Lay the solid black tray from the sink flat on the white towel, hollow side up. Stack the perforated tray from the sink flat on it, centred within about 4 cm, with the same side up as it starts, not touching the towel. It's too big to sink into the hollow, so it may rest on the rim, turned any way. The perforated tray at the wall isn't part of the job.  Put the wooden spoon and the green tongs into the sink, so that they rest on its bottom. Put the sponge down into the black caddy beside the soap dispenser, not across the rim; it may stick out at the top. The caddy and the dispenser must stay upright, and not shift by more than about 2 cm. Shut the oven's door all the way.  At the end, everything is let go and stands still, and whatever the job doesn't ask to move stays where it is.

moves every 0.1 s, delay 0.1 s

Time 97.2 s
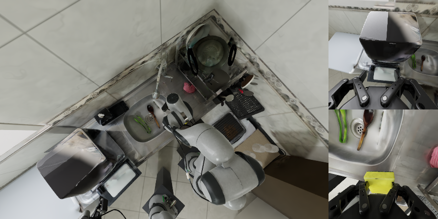C581 R527771279517598488558500581068e560630207 L412695160460586532565503576090e537657073

R423469491516503516490
R424474498515503513490
R425478501515504511490
R423481504514504509490
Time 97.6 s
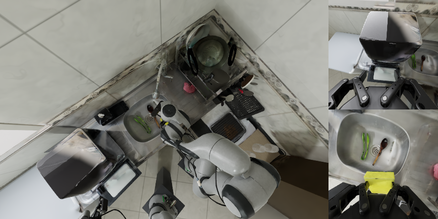C581 R503762273497600502559501581068e574631201 L412695160460586532565503576090e537657073

R422482504513505509490
R420484507512505509490
R419487512512506509490
R417491518512506508490
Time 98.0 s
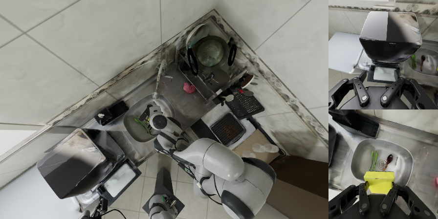C581 R479754271483598514560499580068e570630201 L412695160460586532565503576090e537657073

R415494523512506508490
R412497529512506508490
R410500533512506509490
R410504539512506510490
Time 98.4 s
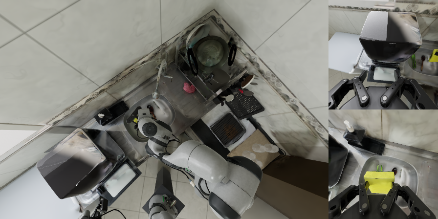C581 R456749273471592525563498578068e558629202 L412695160460586532565503576090e537657073

R411508543512506511490
R414512550512506512490
R415516555512506512490
R419519557512505512490
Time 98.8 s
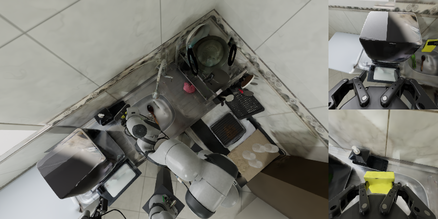C581 R433747282459584536566499575068e538632204 L412695160460586532565503576090e537657073

R423521558511505512490
R433527552509504510490
R442531546507504509490
R455539535505503506490
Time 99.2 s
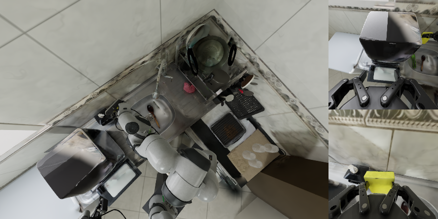C581 R415749295451574546568500573068e519641208 L412695160460586532565503576090e537657073

R465545527503502504490
R474548518
R480549513
R485544510
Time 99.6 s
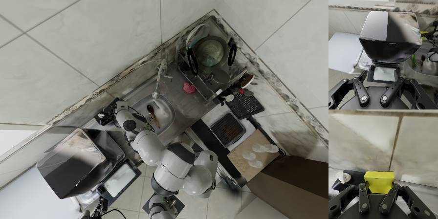C581 R407758301449571549569500572068e508649213 L412695160460586532565503576090e537657073

R487539508
R489533507
R489529506
R490526506
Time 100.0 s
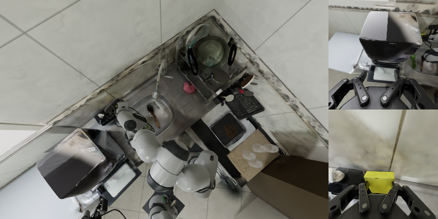C581 R406765302449570549569499572068e503654214 L412695160460586532565503576090e537657073

R490524506
R491521506
R491520506
R491518505
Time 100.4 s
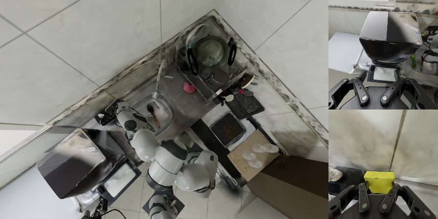C581 R406767302449570549569499572068e502655215 L412695160460586532565503576090e537657073

R491518505
R491518505
R491518505
R492518505
R495516504
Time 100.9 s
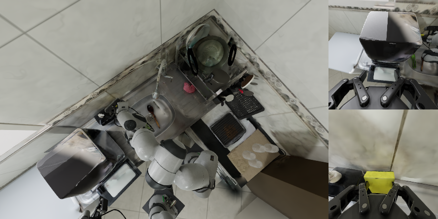C581 R405768302448570549569500572068e501657216 L412695160460586532565503576090e537657073

R498511502
R500505501
hold
R502496499
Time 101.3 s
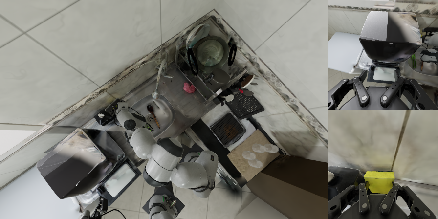C581 R403772303448570550570500572068e498660217 L412695160460586532565503576090e537657073

R502495498
R503496498
R503496498
R503497498
R503497498
R504498497
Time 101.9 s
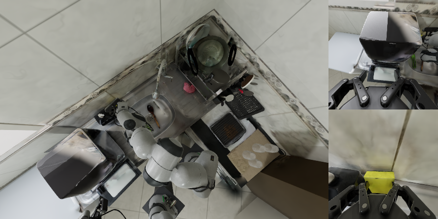C581 R403772304448569550570501572068e498660217 L412695160460586532565503576090e537657073

R504499497
R504500497
R505501497
R504502497
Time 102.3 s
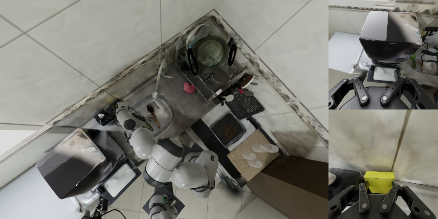C581 R403771304448569550570501572068e499660217 L412695160460586532565503576090e537657073

R503502498
R501501499
hold
hold
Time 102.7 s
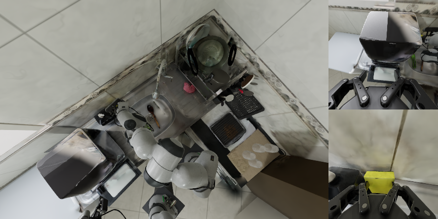C581 R404771303449570550570501571068e499659217 L412695160460586532565503576090e537657073

hold
hold
hold
R499500500500500499522
R499500500500500499522
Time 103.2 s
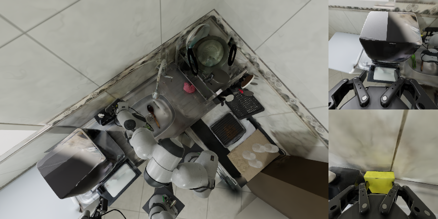C581 R404771303449570549570501571068e499659217 L412695160460586532565503576090e537657073

R499499500500500500522
R499499501501500500516
hold
hold
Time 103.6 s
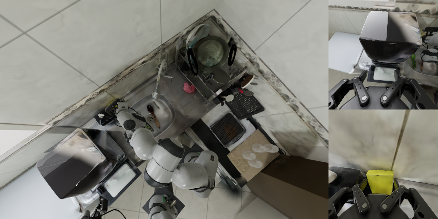C581 R404771303449570549570501571090e499659216 L412695160460586532565503576090e537657073

R500501502
R500501502
R500501502
R500502501
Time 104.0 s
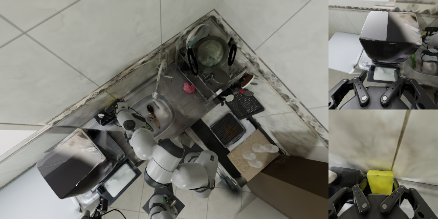C581 R404771303449570550570500571090e499659216 L412695160460586532565503576090e537657073

R500502501
R500502501
R503498498
R505494496
R509487491
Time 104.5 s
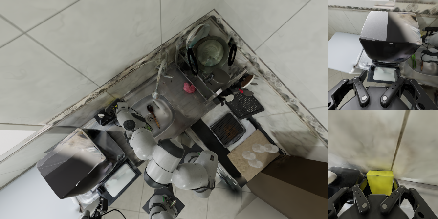C581 R404771303449570550570500571090e499659216 L412695160460586532565503576090e537657073

R513479487499500500500
R518471482497500498500
R522464478496499497500
R528456473493500494500
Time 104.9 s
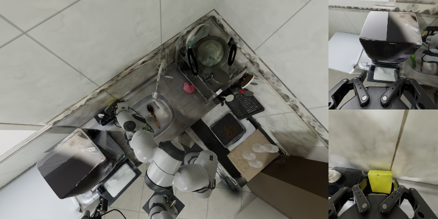C581 R406767301450571550570499571090e502655213 L412695160460586532565503576090e537657073

R532450468491499492500
R532451467490499492500
R531453468491499493500
R526465475493499495500
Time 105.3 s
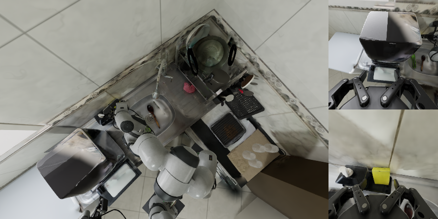C581 R412755295456578545571500571090e513644209 L412695160460586532565503576090e537657073

R521476481496499496500
R514487488498499498500
R509494494
R505497497
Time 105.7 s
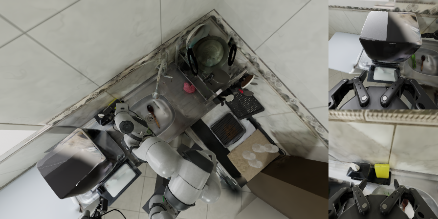C581 R417748290458582540571501571090e522638206 L412695160460586532565503576090e537657073

R503496499
R502495500
R502494500
R502494500
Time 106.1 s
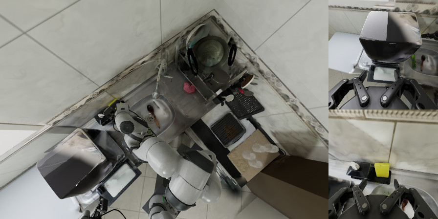C581 R418748289459582540570501571090e523638206 L412695160460586532565503576090e537657073

R502494500
R502496500
R502498499
R502500499
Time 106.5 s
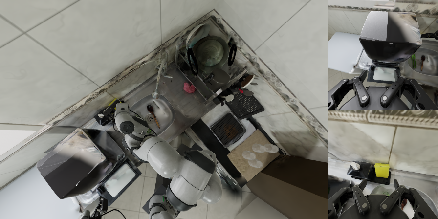C581 R418747289458581540569500572090e524637206 L412695160460586532565503576090e537657073

hold
hold
hold
hold
